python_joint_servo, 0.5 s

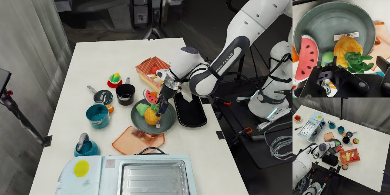R joints -7 16 3 -131 22 168 -5, 618 -53 113, 37 6 -93, 32 93 19, 89. Camera 813 492 843, -16 -65 -74, -97 24 0
arm.servo_j([-0.114, 0.285, 0.045, -2.281, 0.388, 2.930, -0.087])
arm.gripper.move(0.089)

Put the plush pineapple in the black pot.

arm.servo_j([-0.123, 0.285, 0.054, -2.288, 0.398, 2.945, -0.099])
arm.gripper.move(0.049)
